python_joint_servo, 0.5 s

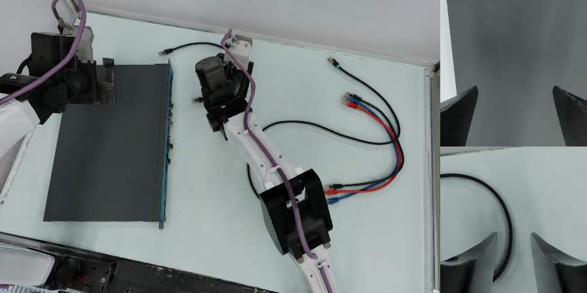R joints 37 149 123 -8 40 23, 579 5 65, 89 -14 -43, -14 -99 2, 40. L joints -1 99 75 -29 -13 -4, 425 340 137, 59 21 -78, 19 -97 -12, 88. Camera 155 -39 752, 29 7 -95, 20 -98 -1
right.servo_j([0.642, 2.598, 2.147, -0.148, 0.696, 0.401])
right.gripper.move(0.040)
left.servo_j([-0.011, 1.722, 1.312, -0.510, -0.221, -0.076])
left.gripper.move(0.088)

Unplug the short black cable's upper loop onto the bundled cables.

right.servo_j([0.668, 2.667, 2.063, 0.054, 0.758, 0.394])
